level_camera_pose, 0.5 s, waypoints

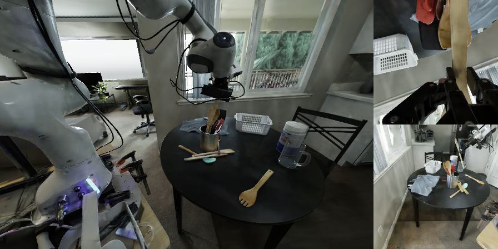R 181 183 696, 18 71 68, -88 -19 43, 22. Camera 579, -1 46 89, 100 3 0
R545546424518571568412481543022

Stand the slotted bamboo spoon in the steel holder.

R549558441530557576410490542000
